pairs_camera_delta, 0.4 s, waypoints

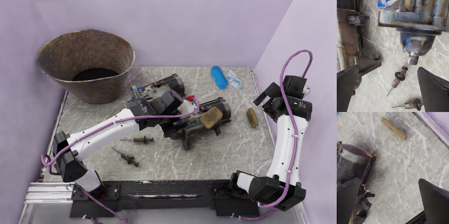R 401 -6 820, 31 -7 95, 70 69 -18, 88. L 2 23 835, 39 -2 92, 40 91 -14, 88. Camera 960, 3 -52 -86

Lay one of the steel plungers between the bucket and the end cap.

R: position x=+0 y=+0 z=+0 rotation rx=+0.0 ry=+0.0 rz=-0.1 grip=+1 | L: position x=-151 y=+63 z=+62 rotation rx=-9.8 ry=+3.7 rz=+19.8
